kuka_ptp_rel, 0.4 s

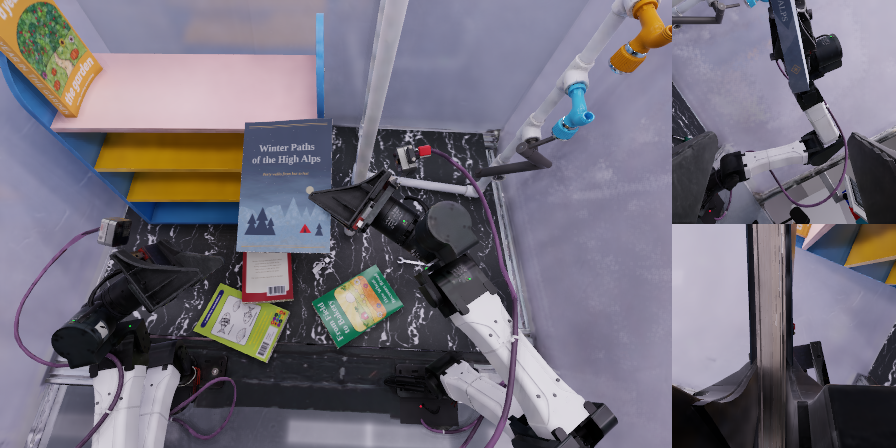R joints 35 64 64 9 -23 76, 244 -16 439, 53 84 14, 34 -5 -94, 17. L joints 13 24 24 41 62 -105, 143 167 372, 54 -78 31, -50 0 87, 96. Camera -28 -41 903, 44 0 -90, 4 -100 2

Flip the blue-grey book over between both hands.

R: PTP_REL {A1 -3.49, A2 -1.63, A3 -8.05, A4 2.18, A5 -11.14, A6 -0.79}
R: GRIP(0.0)
L: PTP_REL {A1 -5.77, A2 1.07, A3 0.44, A4 -4.39, A5 1.31, A6 3.85}
